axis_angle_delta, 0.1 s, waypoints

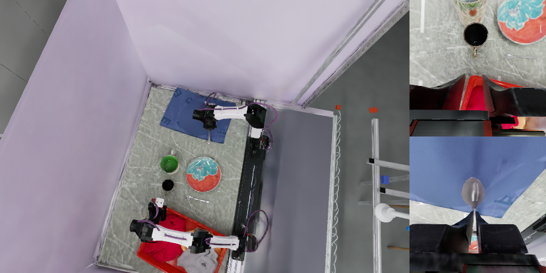R 302 -309 62, 4 -17 -98, -98 -20 0, 7. L 472 200 121, 0 -78 -62, -100 0 0, 44. Camera 238 148 1460, 6 -27 -96, -98 -20 0

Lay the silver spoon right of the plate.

right position: -0.4 4.5 -0.4; rotation: 0.00 -0.01 1.00 27.0; gripper: 0.0
left position: 0.0 0.0 0.0; rotation: 0.51 0.61 0.61 0.7; gripper: 4.4
